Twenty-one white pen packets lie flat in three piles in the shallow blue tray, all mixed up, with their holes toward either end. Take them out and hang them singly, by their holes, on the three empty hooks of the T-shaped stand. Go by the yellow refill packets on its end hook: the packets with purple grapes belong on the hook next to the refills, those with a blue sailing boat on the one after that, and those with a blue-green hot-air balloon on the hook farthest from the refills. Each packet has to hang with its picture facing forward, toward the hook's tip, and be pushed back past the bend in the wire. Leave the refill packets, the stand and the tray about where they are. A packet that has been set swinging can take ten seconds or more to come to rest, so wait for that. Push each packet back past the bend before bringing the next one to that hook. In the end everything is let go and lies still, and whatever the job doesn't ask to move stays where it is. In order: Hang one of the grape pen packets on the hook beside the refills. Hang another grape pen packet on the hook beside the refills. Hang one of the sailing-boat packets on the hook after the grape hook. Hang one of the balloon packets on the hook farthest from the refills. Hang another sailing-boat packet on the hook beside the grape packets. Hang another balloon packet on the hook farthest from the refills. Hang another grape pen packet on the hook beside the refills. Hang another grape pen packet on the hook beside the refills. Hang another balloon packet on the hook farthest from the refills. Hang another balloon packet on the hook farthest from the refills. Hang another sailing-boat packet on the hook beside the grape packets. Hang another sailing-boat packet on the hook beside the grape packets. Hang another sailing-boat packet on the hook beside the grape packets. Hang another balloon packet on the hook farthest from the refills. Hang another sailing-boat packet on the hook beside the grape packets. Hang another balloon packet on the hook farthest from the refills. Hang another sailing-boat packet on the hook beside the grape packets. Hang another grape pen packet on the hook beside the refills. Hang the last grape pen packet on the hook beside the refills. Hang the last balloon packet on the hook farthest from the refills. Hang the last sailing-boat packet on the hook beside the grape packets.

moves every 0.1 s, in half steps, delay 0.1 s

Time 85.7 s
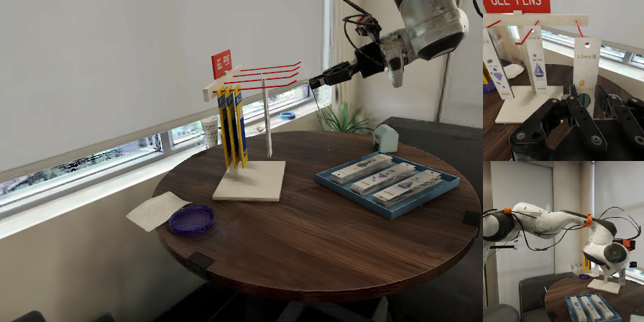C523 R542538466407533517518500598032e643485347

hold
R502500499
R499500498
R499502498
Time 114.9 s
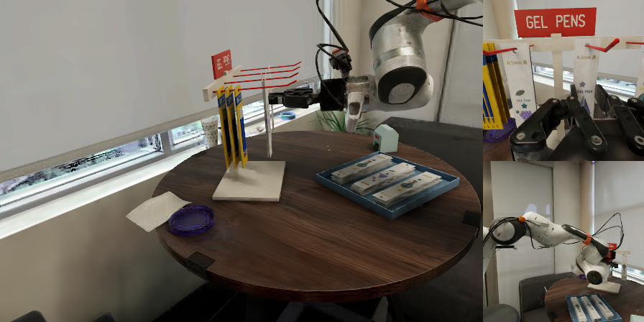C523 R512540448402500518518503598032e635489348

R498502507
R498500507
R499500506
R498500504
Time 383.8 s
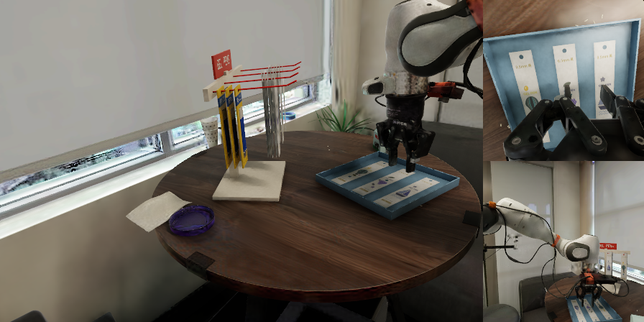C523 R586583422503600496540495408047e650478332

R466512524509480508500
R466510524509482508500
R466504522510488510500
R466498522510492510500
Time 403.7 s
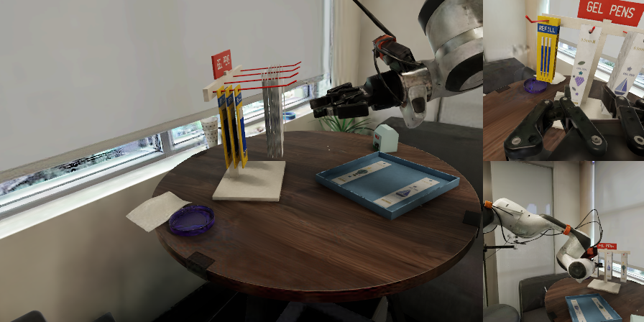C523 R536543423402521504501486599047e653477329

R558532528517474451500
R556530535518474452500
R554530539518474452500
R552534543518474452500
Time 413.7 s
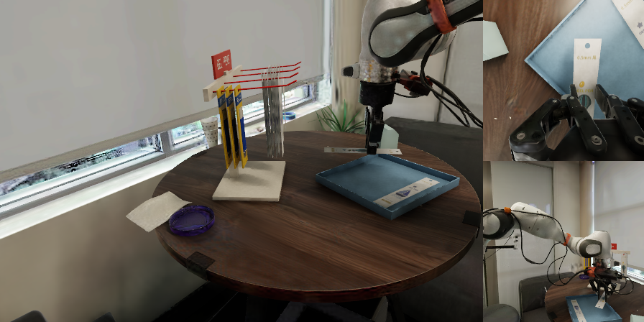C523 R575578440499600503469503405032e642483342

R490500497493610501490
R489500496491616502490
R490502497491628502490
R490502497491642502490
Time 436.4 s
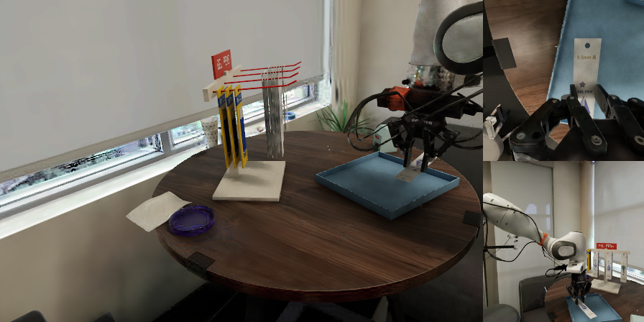C523 R590579413497600502434497575032e660474320

R465412517483540539490
R456402528482536545490
R445406533482532548490
R437414537482530548490
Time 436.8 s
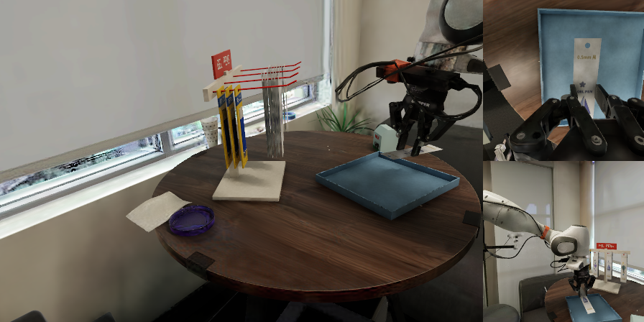C523 R585569417479598500453490588032e662474319

R430422540482526548490
R425426547483526549490
R419432552483526549490
R413436558483526549490
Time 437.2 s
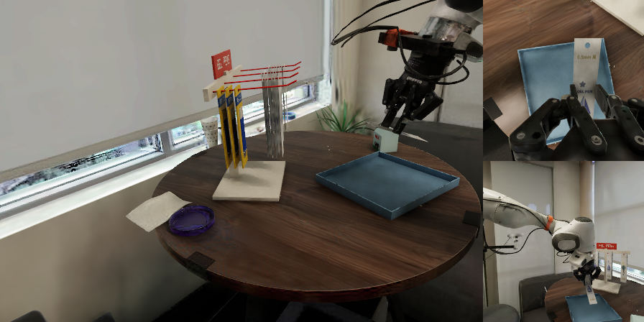C523 R576557422455589498469486594032e663474320

R412442560484524548490
R410444561486524547490
R428460547489518534490
R425460544490518536490
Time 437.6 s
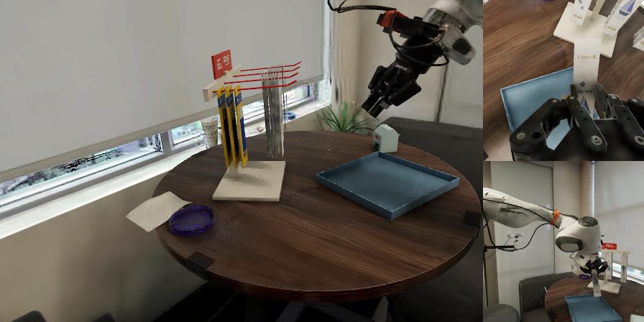C523 R566549430435576501486487598032e661475323

R418456545488518540490
R429464536490514533490
R425466537490514533490
R422466536490514533490
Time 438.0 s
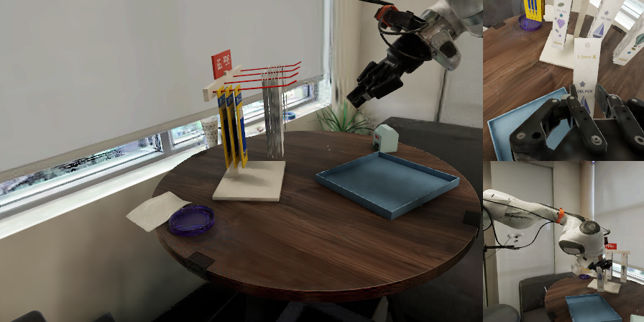C523 R558543436423563506499489599032e658475327

R422466534490514533490
R425470531490514533490
R431474526492512532490
R438478521492512529490
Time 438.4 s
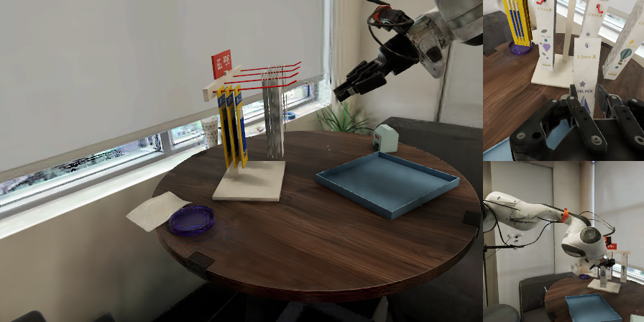C523 R551540440415551511509494599032e655476329

R444480516494510525490
R450482511495506519490
R452482510495506519490
R453482509495506519490
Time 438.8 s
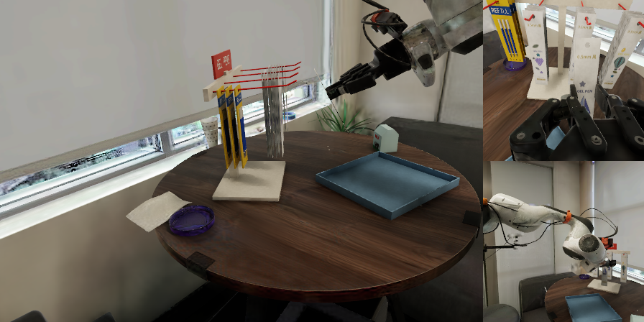C523 R547539442411544514514496599032e654477330

R452482507495506519490
R452484507495506519490
R455486505495504517490
R462486504497502512490
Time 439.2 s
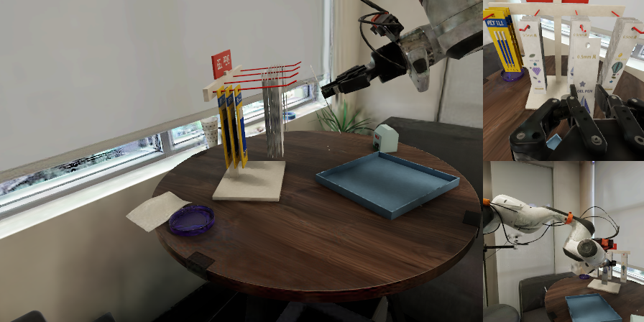C523 R545539443409538517518499598032e653477331

R467486503499500508490
R470484504499498508490
R470484501499498508490
R470484501499498508490
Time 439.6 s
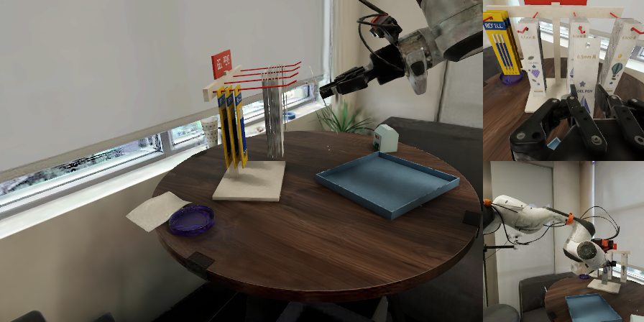C523 R544539443409536518519500598032e652477332

R474488500499498506490
R483494501
R491496502
hold
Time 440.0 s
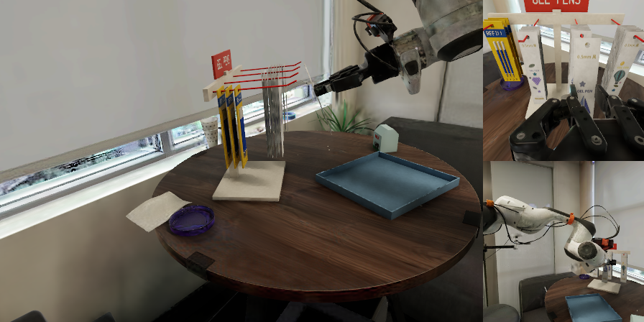C523 R540537443408534518519500598032e651478332

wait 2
R502500496
R502500496
R502500496
R502500496
R503500498
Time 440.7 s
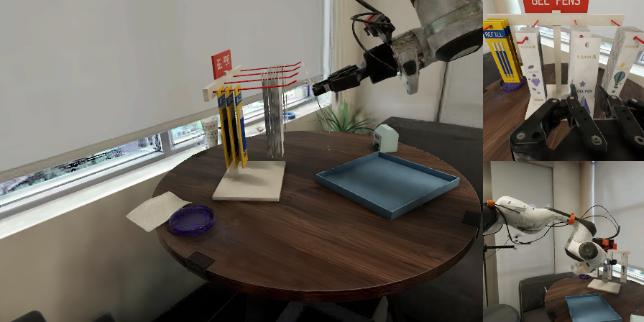C523 R540537444408534517519500598032e650478333

R503500498
R504500499
R504500499
R498500501
R492500503
R492500503
R491500505
R491500505
R491500505
R491500505
R491500505
R490500503
R491500502
R493500501
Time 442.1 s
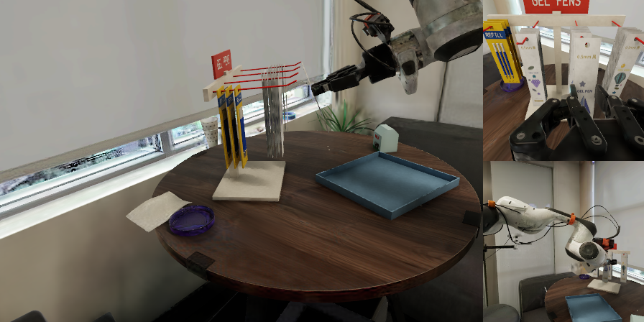C523 R539537444407534517518500598032e650478333

R496500501
hold
R498500501
hold
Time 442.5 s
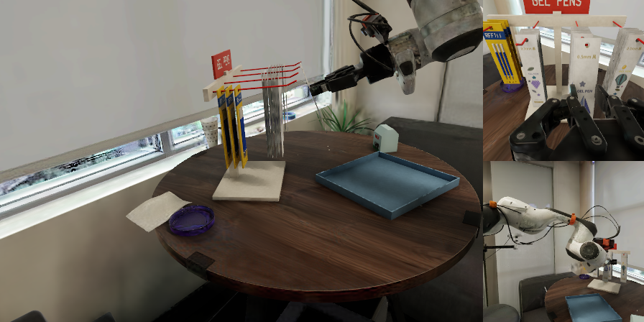C523 R538537444407533517518500598032e649478334

R498500501
R498500501
R496502501
R494502502
R494504502
R492504503
R492504503
R491506505
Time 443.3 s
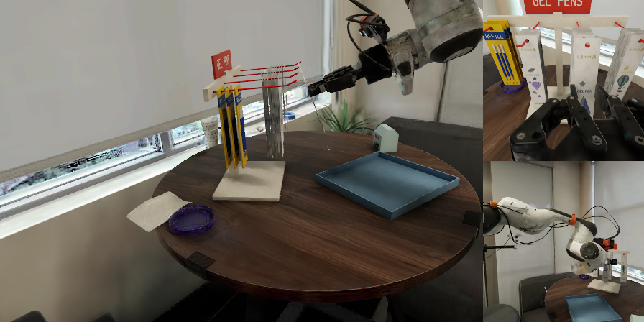C523 R537537444407533516518501598032e649479334

R494504505
R497504505
R499502506
R501502504
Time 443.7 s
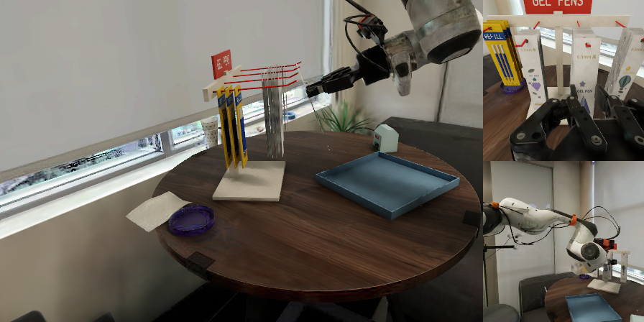C523 R536538444407533516517501598032e648479335

R501500504
hold
hold
hold
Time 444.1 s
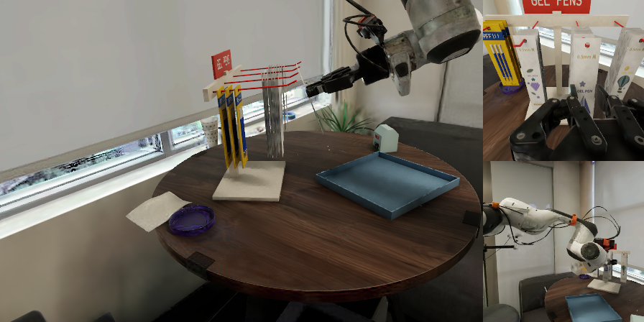C523 R536538444407533517518501598032e648479335

hold
hold
hold
R493504501500500503490
R485508504
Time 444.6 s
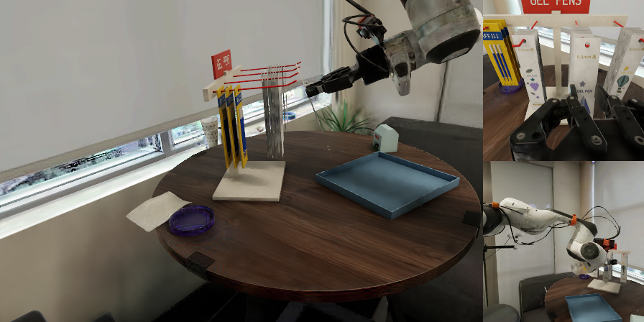C523 R536538444407534517519501598032e648479335

R474512505503500513490
R463514509506500523490
R457514511509498531490
R456510509510496533490
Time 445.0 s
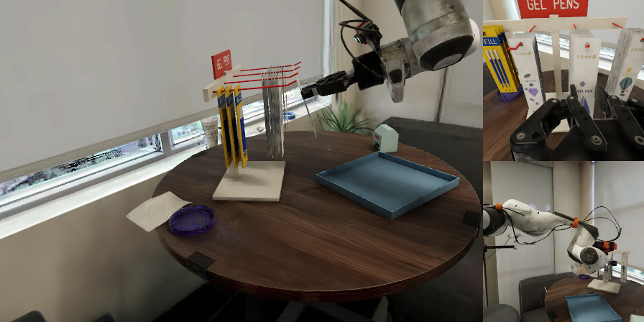C523 R532539445406527519521503598032e646480337

R462504510512494531490
R475498507510496523490
R481496508511496520490
R485496507511496517490
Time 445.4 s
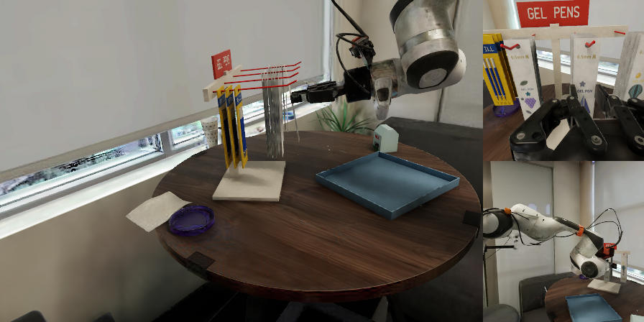C523 R526540446403514520521504598032e643482340

R485496504509496518490
R484496505509496518490
R485496507509496518490
R487496506510496515490
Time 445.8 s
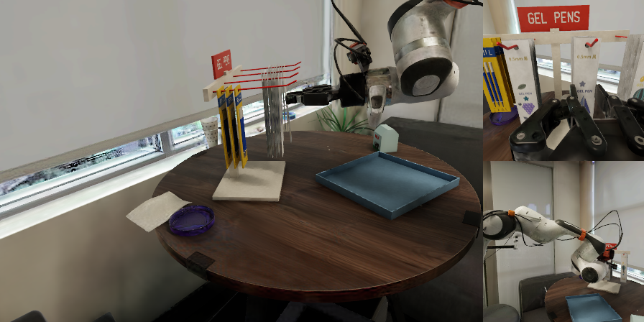C523 R523541446402506520520503598032e641484342

R494496505509496511490
R498494504507496509490
R502494503508496507490
R504494502507496505490
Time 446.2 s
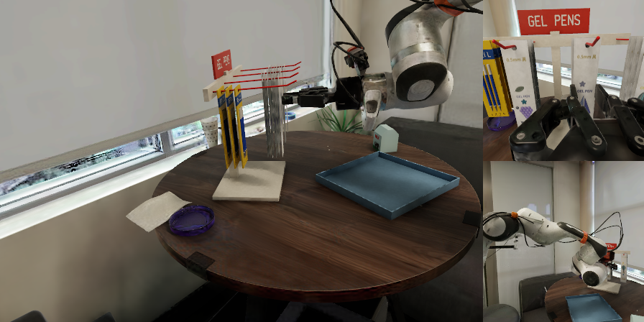C523 R521541447402502520520503598032e639485344

R506494501507498505490
R506494501507498505490
R506496501505498503490
R504498499
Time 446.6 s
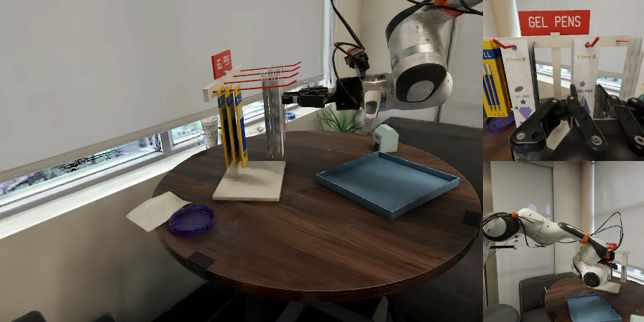C523 R521540447402501519519502598032e639485345

R503498498
R502498496
R502498496
hold
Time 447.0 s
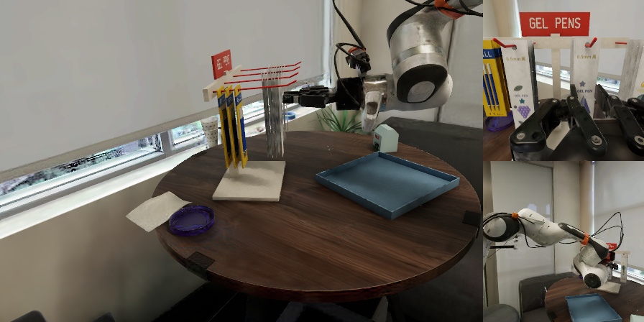C523 R522540447402500519519501598032e640485345

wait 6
R503500498500500500515
R503500498500500500515
R531500491500500500515
R560500486500500500509
